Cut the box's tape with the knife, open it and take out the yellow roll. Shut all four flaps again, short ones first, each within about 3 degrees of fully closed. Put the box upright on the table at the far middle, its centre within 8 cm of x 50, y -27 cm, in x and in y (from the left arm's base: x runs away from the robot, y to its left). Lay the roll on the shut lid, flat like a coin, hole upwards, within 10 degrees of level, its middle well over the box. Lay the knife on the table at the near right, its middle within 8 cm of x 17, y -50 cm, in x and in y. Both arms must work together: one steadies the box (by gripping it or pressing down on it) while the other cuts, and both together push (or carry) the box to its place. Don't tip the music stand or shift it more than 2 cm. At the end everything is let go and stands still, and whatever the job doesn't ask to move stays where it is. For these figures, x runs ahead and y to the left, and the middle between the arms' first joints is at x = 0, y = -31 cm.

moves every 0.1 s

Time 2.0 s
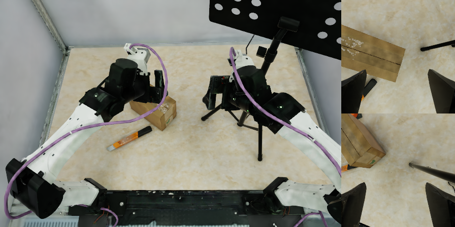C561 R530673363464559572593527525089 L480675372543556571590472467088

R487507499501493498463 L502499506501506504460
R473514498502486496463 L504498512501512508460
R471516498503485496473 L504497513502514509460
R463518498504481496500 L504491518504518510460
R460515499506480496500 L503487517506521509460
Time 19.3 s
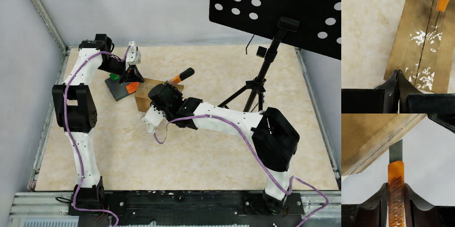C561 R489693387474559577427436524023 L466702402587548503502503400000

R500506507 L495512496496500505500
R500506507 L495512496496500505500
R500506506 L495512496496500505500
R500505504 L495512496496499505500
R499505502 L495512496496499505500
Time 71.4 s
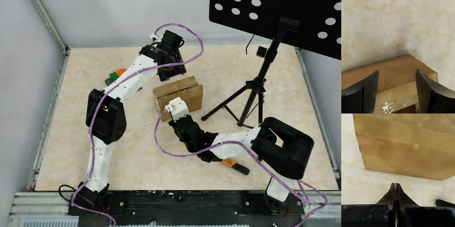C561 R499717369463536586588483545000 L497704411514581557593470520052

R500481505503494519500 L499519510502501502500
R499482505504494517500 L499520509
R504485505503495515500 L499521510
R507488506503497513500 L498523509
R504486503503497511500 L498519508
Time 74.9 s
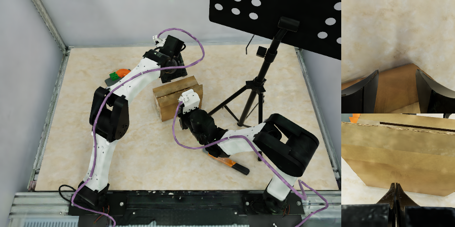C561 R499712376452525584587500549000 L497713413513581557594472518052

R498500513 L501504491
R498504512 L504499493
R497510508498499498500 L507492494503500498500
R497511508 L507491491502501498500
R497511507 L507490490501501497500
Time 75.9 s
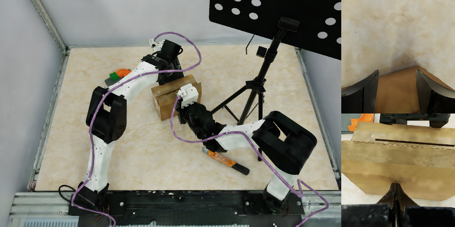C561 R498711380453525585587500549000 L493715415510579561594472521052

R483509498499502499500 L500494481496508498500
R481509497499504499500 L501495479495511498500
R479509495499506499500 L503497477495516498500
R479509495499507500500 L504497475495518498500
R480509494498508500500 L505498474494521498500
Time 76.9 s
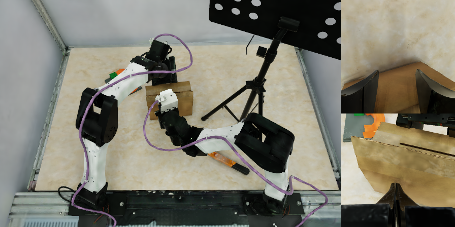C561 R482709375462524589592499539000 L491714409528580554596472493052

R491513493498515499500 L512500462493530500500
R493515493498515499500 L511500460493531500500
R495517493498516498500 L511499458493531501500
R497518493498516497500 L510499457493531501500
R498519493498516497500 L509499456493532501500
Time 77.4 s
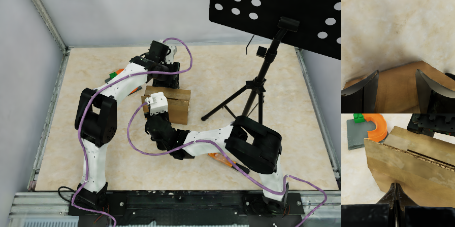C561 R475708373473522594596501528000 L494714403541581542590472467052

R500520493498516496500 L509498455493532501500
R501521494497516495500 L509498454493532501500
R502522495497516495500 L509497455493532501500
R503523497498516494500 L508495456493531501500
R505524498498516494500 L508494457493531501500
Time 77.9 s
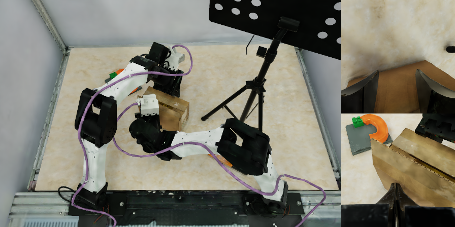C561 R469707371483523596599504516000 L496715394549583526577473442052

R507524499498516493500 L507493459494530500500
R509524500498516492500 L506495461493529500500
R511523501499515492500 L506496465494527500500
R512524501499515491500 L506496467494525500500
R515524502499514491500 L507499470493523500500
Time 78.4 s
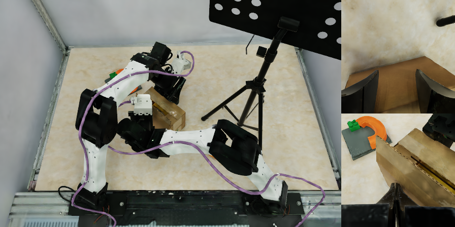C561 R466707372494525597600506505000 L496713387552584512560473424052

R516524502499514491500 L507500473493522500500
R517524502499512490500 L507502475493520500500
R517524501500511490500 L506502475493518500500
R517524500500509490500 L505502477493514500500
R517523498500507490500 L505502479493510500500
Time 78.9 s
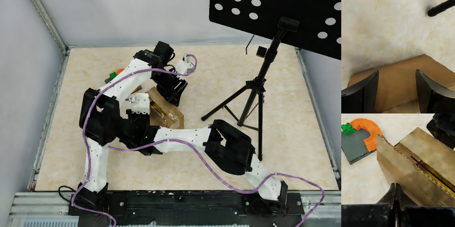C561 R465707373501526597600507498000 L497713385553585503547474416052

R513523495500506490500 L507501483493507500500
R509522493500506490500 L509499486493506500500
R507521492500506490500 L510498488494505500500
R507521493500505490500 L510498488494505500500
R508521492500504491500 L509497489495505499500
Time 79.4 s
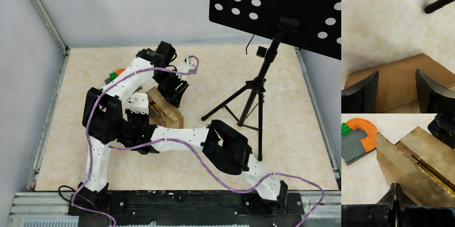C561 R465708373504526596600505494000 L498714383551586499546471416052

R509520492500503491500 L508496490496504498500
R508520493501503492500 L508496491497504498500
R508519494501503492500 L508495491497504498500
R507519494501503493500 L508495491497504498500
R507518495500503493500 L508496492498503498500
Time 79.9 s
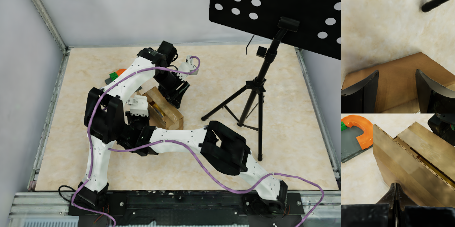C561 R466711372507525597600501493000 L498713382551586497545470416052

R505513496500502495500 L507497494498502497500
R504505498 L505498497499502497500
R501498500 L502498499
R500495501
R500496501
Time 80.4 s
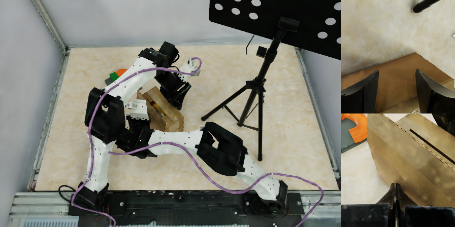C561 R467714371509525596600497492000 L500713380553585494542468415052

R500496501 L500500502
R500496501 L499500503
R500496501 L499500503
R500496501 L499500502
R500496501
R500496501
R500497501
R500496501
R500497501
R500497501
R500497501
R500497501
R500497501
R500497501
R500497501
R500497501
R500497501
R499497500
R499498500
R499498500
R500498500
hold
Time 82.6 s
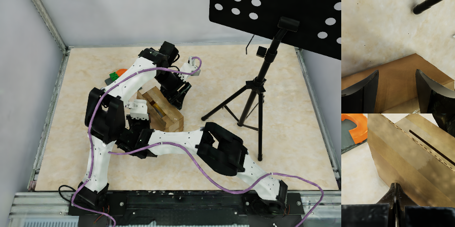C561 R467714371509525596600497491000 L500713381553585494542468415052

hold
hold
hold
R500502500
hold
R499502497500491500500 L500500500500499501536
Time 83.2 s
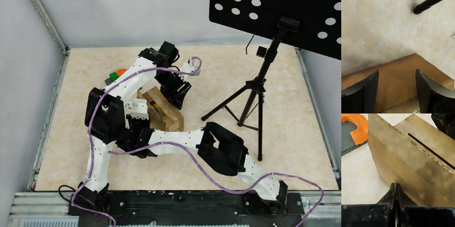C561 R467713371509524597600498491000 L500713381553585494542468415057

R499503493500483500500 L500500500500499501536
R503503482499475500500 L499500500500499501526
R500499473499470501500
R497496463498472500500 L495491501499499501464
R494495455497474499500 L491482501499500501464
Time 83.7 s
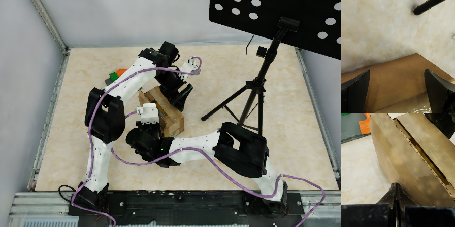C561 R473711364487525596599498514000 L500712381553585494542468415065

R491497451495477499500 L489474501499500501475
R498498451494477498500 L487469503499497501500
R508498455493477496500 L486470502499495501500
R514499461493478495500 L486475499498493502500
R520496469493477495500 L489477497497488502500
